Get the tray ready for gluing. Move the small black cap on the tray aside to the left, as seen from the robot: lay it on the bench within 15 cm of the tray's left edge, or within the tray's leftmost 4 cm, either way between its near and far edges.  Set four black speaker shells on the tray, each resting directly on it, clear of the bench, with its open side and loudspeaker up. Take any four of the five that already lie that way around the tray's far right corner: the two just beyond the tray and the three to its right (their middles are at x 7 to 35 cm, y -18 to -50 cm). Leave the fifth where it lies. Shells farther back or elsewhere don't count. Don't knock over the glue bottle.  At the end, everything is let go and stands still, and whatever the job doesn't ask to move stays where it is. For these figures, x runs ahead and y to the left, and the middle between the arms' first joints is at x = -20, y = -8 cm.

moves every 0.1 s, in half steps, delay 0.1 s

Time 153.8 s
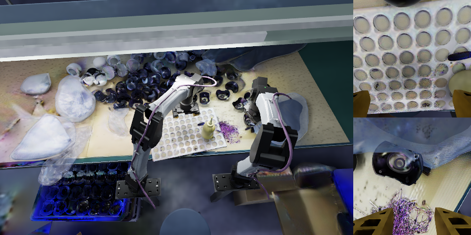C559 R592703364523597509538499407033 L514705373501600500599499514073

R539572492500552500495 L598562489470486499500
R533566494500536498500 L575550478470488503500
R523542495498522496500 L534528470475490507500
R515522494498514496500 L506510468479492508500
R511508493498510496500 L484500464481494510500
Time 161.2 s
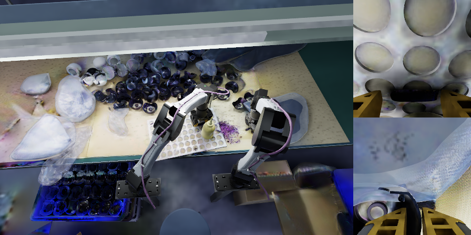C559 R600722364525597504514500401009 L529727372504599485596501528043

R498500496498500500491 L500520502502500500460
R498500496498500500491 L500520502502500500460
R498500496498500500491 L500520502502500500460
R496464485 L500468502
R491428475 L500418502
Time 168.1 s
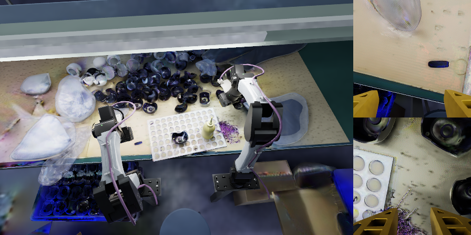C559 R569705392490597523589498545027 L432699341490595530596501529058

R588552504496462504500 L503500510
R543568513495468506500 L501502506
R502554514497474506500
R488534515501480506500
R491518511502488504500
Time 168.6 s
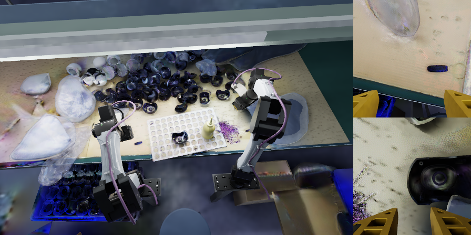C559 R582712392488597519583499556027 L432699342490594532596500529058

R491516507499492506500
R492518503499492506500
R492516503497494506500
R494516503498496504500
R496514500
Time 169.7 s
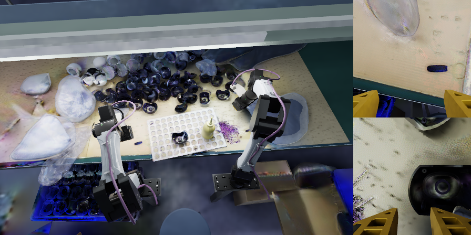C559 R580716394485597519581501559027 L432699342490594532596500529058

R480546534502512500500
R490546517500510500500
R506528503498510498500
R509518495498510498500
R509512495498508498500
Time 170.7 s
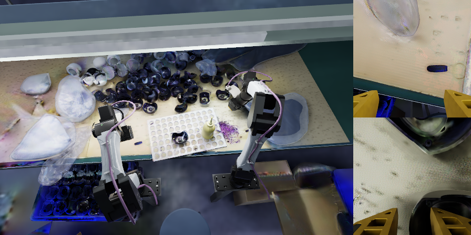C559 R577722397484597520582502557027 L432699342490594532596500529058

R506502497
R506500499
R506500499
R506500499
R504500498
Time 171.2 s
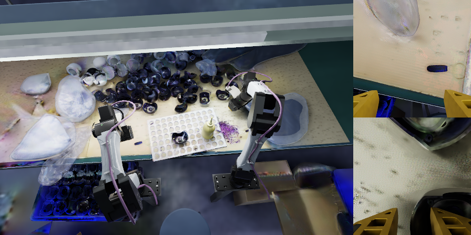C559 R577723397485597520583501556027 L432699342490594532596500529058

hold
hold
hold
hold
R500498502502500500472
R500498502502500500472
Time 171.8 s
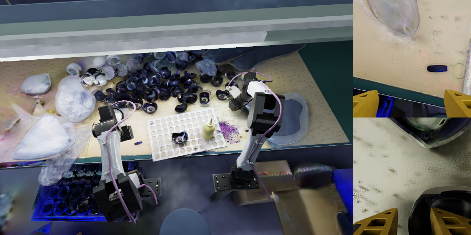C559 R578722396486597520583501556010 L432699342490594532596500529058

R500500502502500500490
R498502500500500502491
R498502500500500502491
R498502500500500502491
R489464495
R477424487
R442390477502502502491
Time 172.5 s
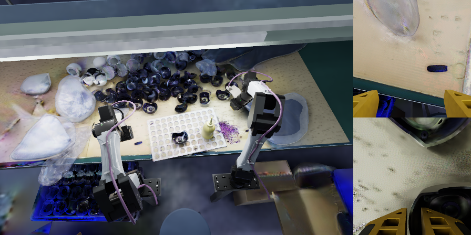C559 R578721396487597519584501555008 L432699342490594532596500529058

R406362463504506502492
R360376458508510501492
R336408455508516501492
R331450448504524500492
R338484439498532500492
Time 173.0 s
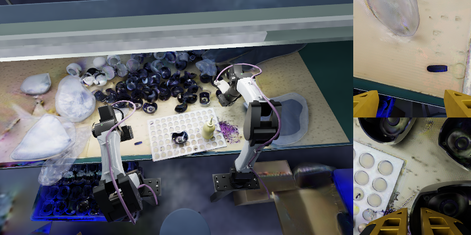C559 R551705390486597521584501555008 L432699342490594532596500529058

R343490444500536500492
R347482450504538500492
R348474456508540501492
R345472462510540501492
R342472470510540501492
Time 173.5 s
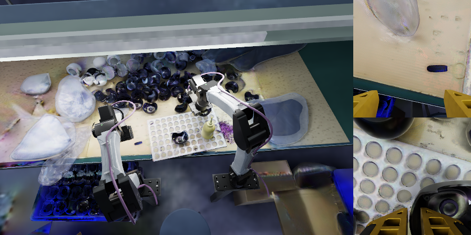C559 R513705376490598519590501543008 L432699342490594532596500529058

R340480472508540501492
R345488466504540500492
R350488461504540498492
R379512466504534498492
R410536474504530496492
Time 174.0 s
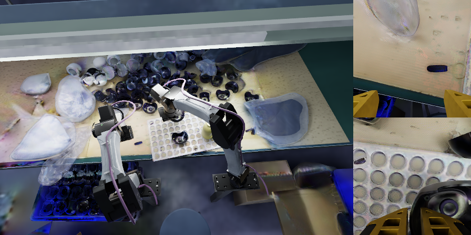C559 R480706369491597523595502530008 L432699342490594532596500529058

R463552486503524494492
R490554501504518496492
R499536510506512501492
R499530508508506501492
R497518510508504501492
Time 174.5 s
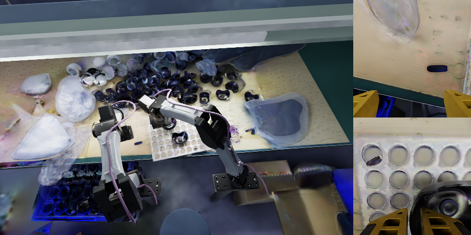C559 R476716365496598521598499522008 L432699342490594532596500529058

R497512510508504501492
R497506508506502501492
R499506506
R502506504
R502506504
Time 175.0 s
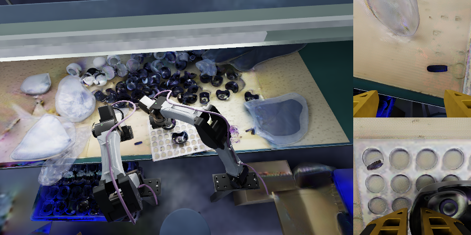C559 R476717366495597522598500521008 L432699342490594532596500529058

R502504502
hold
hold
hold
hold
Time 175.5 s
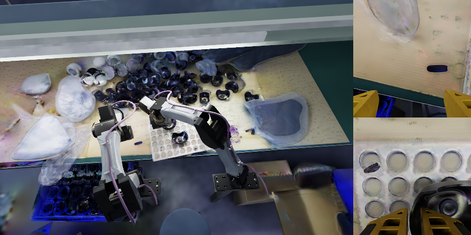C559 R476717367496597524598499520008 L432699342490594532596500529058

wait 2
R502506500
R502512500
R500510500500500500520
R498504500500500500520
R500466502500500500516
R506430505
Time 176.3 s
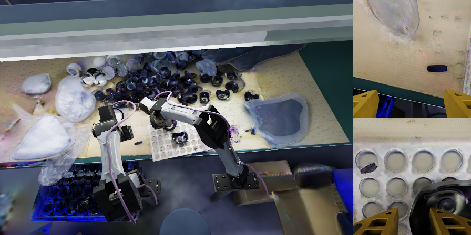C559 R476719367496597524598499520026 L432699342490594532596500529058

R545414525502508502500
R590408543502514502500
R640422558500520500500
R662426561500520500500
R659438557500516502500
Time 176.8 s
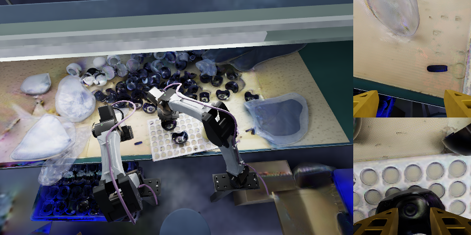C559 R493710377500597525600499506026 L432699342490594532596500529058

R649448549500512502500
R641458548500508504500
R637462548502508504500
R635466552501508506500
R631470553503506508500
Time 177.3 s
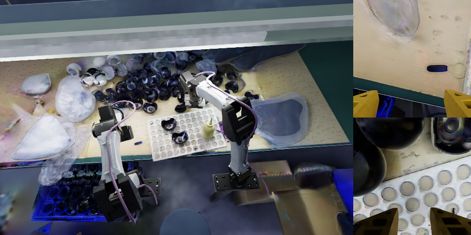C559 R527707390508597523599494489026 L432699342490594532596500529058

R629476555503506510500
R624480559505506511500
R621486564507506511500
R619492572507506511500
R612500579507506511500
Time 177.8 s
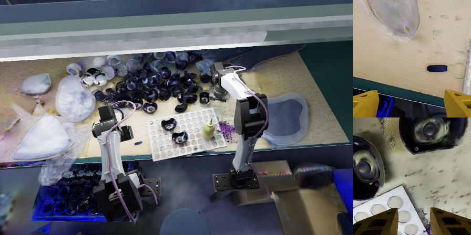C559 R561709402511597520596495472027 L432699342490594532596500529058

R610504579507506511500
R571520567507498509500
R536532554507494509500
R502520536507490509500
R482502530509488509500
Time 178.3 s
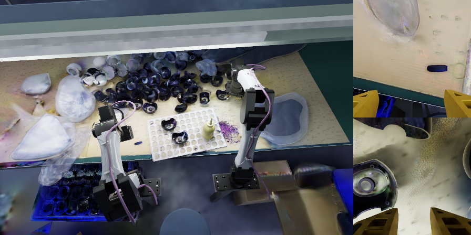C559 R577717410512598518594494466027 L432699342490594532596500529058

R481484526511490509500
R481480522511490509500
R482480520509490509500
R482480518507490509500
R484480514507492507500
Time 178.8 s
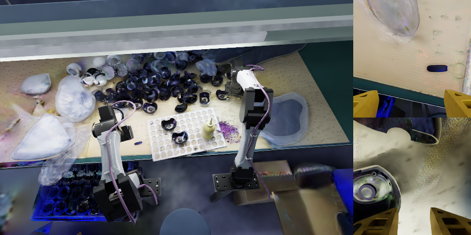C559 R576717411511597520595496468027 L432699342490594532596500529058

R490482513506494505500
R493486507
R497488506
R498492502
R500496498
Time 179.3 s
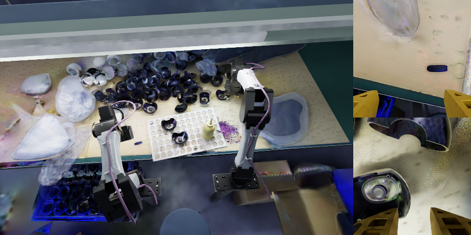C559 R575715413508597523595500470027 L432699342490594532596500529058

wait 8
R493514507504504500500
R486530513506508501500
R491546509502506500500
R502564504498506500500
R508562497494508499500
R511560495492508499500
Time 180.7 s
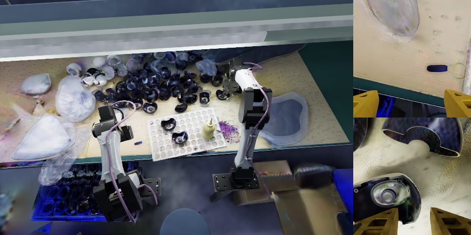C559 R573716416507596526596501471027 L432699342490594532596500529058

R511554491492508499500
R511548491494506499500
R511546491494506499500
R511546491494506499500
R509540491494506499500
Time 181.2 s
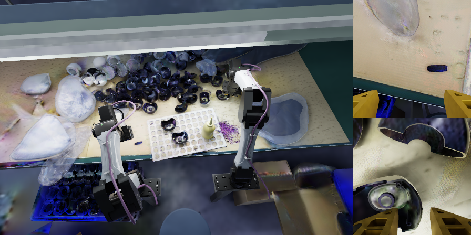C559 R573720415507597524595500470027 L432699342490594532596500529058

R507526495496504500500
R506510499
R506500501
R506498501
R506498499
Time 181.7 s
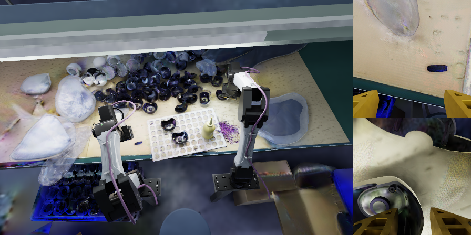C559 R573723415507597523595500468027 L432699342490594532596500529058

R504498498
hold
hold
hold
R500498498498500500473
R500498498498500500473
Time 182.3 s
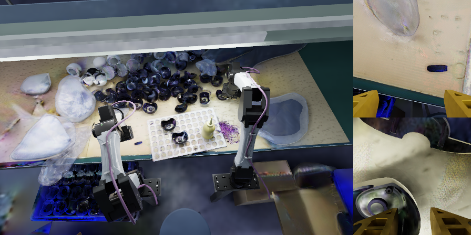C559 R573722415508597524595500468009 L432699342490594532596500529058

R500498498498500500490
R501502494498500500492
R500502496498500500492
R500502496498500500492
R500466496
R500428498
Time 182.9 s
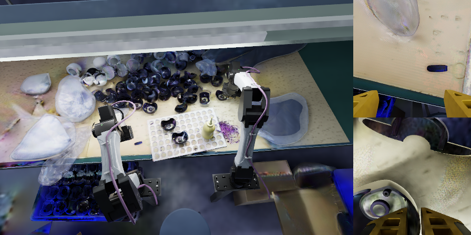C559 R573721415508597524595500468007 L432699342490594532596500529058

R476390483498488498492
R451366468500476498494
R408382441502456500494
R368392426508438501494
R343418415510426503494
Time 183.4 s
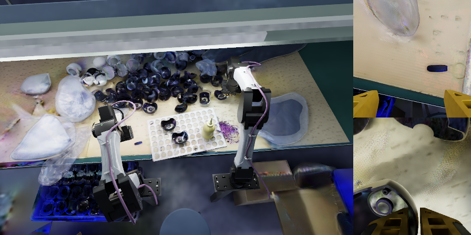C559 R565708409506598521598498481006 L432699342490594532596500529058

R337446411507422505494
R343468415505422507494
R346476418507424511494
R344476422509424513494
R340474425512422516494
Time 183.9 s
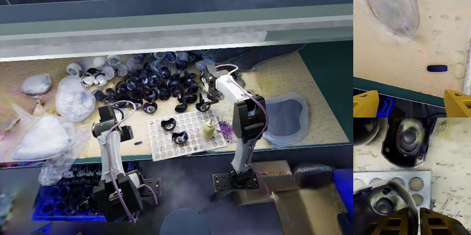C559 R536707389500599517596495529006 L432699342490594532596500529058

R369500449514438518494
R401528466512454517494
R441536489510474517494
R463530508512484517494
R466518516512490517494
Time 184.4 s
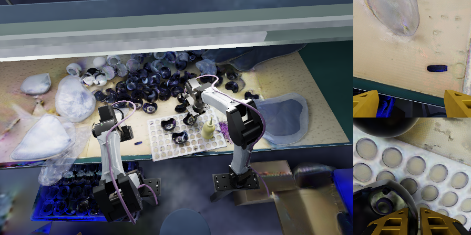C559 R522715379494599516585496552006 L432699342490594532596500529058

R468518514510490515494
R469508510508492515494
R471504507506492515494
R475498505505492513494
R475496505503492512494
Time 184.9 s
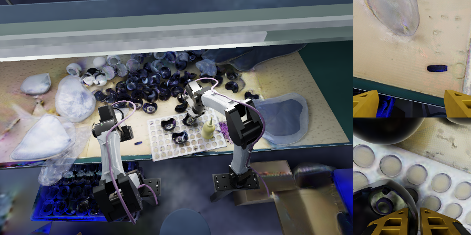C559 R521718381493598519585496553006 L432699342490594532596500529058

R475494503503492512494
R475496503503492512494
R480496502503494510494
R484496500501496508494
R490496499
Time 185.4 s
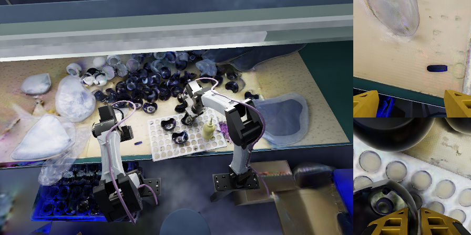C559 R519718381488597520584499555006 L432699342490594532596500529058

R494496499
R496496500
R498496500
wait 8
R502504500
R502510500
R502508500500500498522
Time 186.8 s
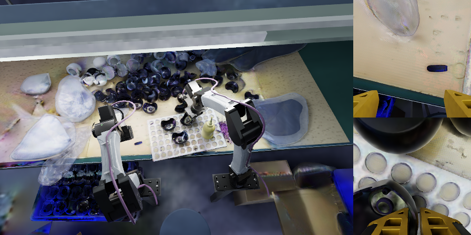C559 R518718381486597520583500556006 L432699342490594532596500529058

R502506500500500498522
R506470503500502498517
R510434503
R556418523502518498500
R602410540502532500500
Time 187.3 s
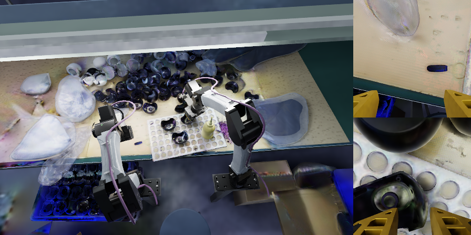C559 R518714382487597519583500555027 L432699342490594532596500529058

R649430549502546500500
R669452552498552498500
R664476547498550498500
R656484548498548498500
R653494552498548498500
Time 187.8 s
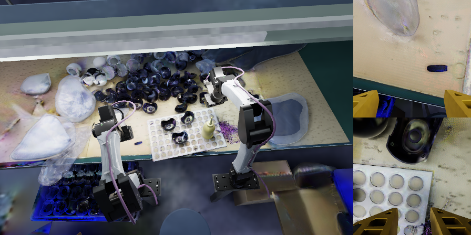C559 R552705394494597525598500522027 L432699342490594532596500529058

R657506554496548498500
R657520554494550499500
R659526551492550499500
R653524550494550501500
R650522547494550501500
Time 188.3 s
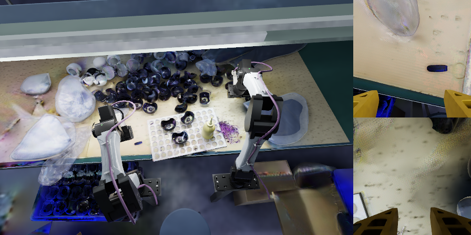C559 R581706405501596527600501493027 L432699342490594532596500529058

R609540537494538499500
R570560524492526499500
R533554508490516499500
R517536510494510497500
R517514510500508496500
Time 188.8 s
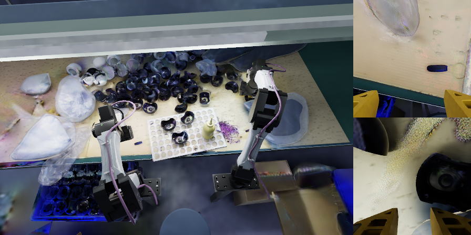C559 R594714409503597523598502478027 L432699342490594532596500529058

R517506512502508496500
R517506510500506496500
R517506508500506496500
R515506508500506496500
R511508505498504496500
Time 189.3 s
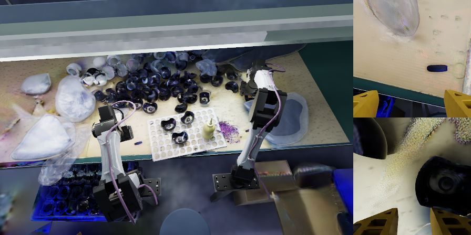C559 R594714411504597524597502477027 L432699342490594532596500529058

R508506503
R506502501
hold
hold
hold
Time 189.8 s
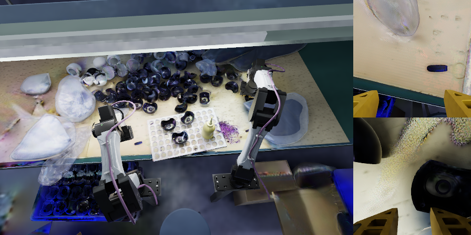C559 R595714411506597524597500475027 L432699342490594532596500529058

hold
R505514527502508500500
R512530556506518499500
R509548541502516500500
R503560506496512502500
R497542490494506501500
R495526489
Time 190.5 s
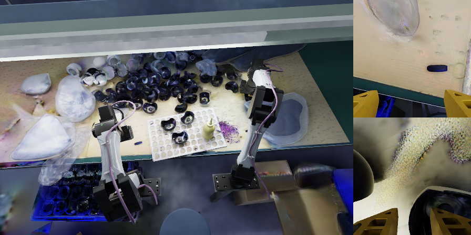C559 R598720417508597524595500468027 L432699342490594532596500529058

R495520489
R493520487
R493520487
R494522485
R493518487
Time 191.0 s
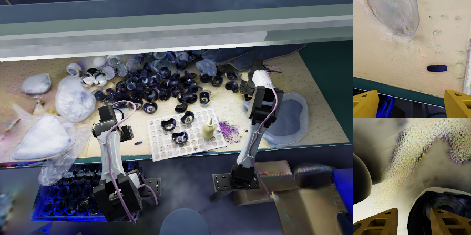C559 R598721417508597524595500467027 L432699342490594532596500529058

R495510493
R496502500
hold
hold
hold
